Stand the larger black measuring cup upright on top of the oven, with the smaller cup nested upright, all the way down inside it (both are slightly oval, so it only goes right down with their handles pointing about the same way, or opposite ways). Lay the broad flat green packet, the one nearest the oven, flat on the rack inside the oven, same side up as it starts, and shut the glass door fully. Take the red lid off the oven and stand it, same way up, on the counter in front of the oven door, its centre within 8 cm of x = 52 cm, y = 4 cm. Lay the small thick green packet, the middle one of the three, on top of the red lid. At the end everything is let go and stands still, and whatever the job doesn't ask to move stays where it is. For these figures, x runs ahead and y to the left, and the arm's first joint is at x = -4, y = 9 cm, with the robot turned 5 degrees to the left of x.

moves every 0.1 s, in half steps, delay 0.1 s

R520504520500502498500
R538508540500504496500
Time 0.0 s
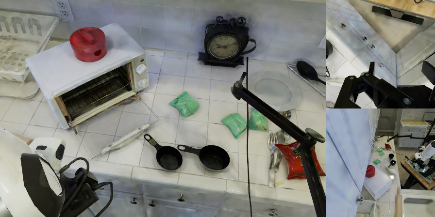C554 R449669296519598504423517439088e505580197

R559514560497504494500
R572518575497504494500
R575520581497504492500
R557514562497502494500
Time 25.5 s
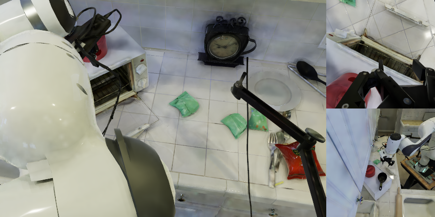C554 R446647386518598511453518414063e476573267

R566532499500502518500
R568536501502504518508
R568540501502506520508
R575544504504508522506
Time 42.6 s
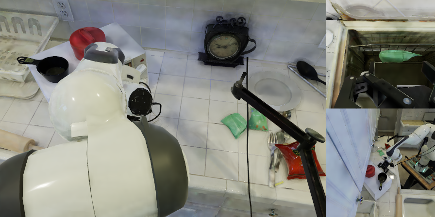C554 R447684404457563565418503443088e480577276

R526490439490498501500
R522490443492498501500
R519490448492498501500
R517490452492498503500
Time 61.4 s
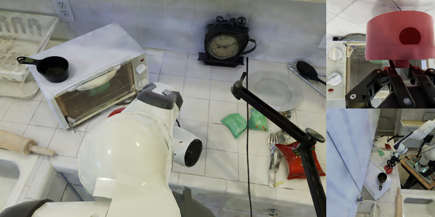C554 R464687374441550563426498432023e488569255

R492532501510500503490
R495520507512500503490
R497512508512502503490
R501504510512502501490
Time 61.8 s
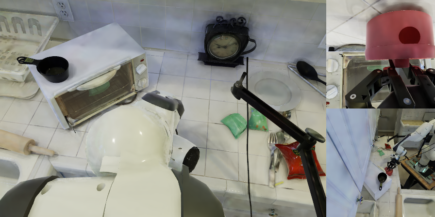C554 R463694373440550562427497432023e488571261

R503502508510502501490
R503500508508502499538
R503498508508502499538
R503498506508502499538
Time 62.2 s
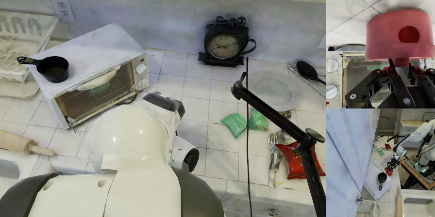C554 R463695373440549563427497432027e488571262

R503494508510502499529
R506468503508502499520
R510442497506500501512
R515398488
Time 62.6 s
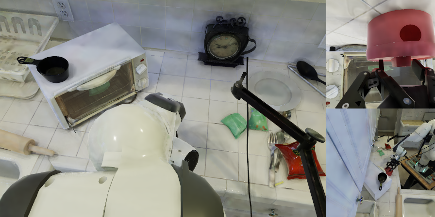C554 R463695374440549564426499432059e488571262

R518362478
R515380472
R511414469
R506456463
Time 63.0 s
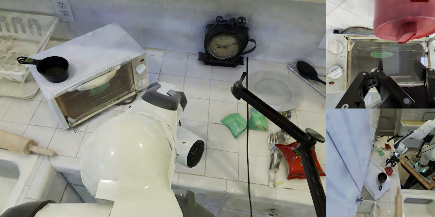C554 R465681376440546565427501432060e488569253

R502486466
R503496470
R503496474
R504492479
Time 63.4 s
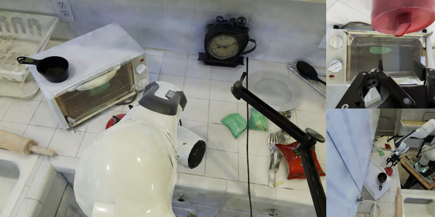C554 R465678373440546565427500432060e488568248

R503488488
R503490492
R502494498
hold
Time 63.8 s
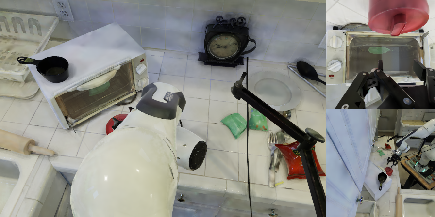C554 R466677371440547565427499432060e488568245

hold
R500504504
R500504504
R500504504
R498504504
R498504504
R498504504
R498504504
R498504504
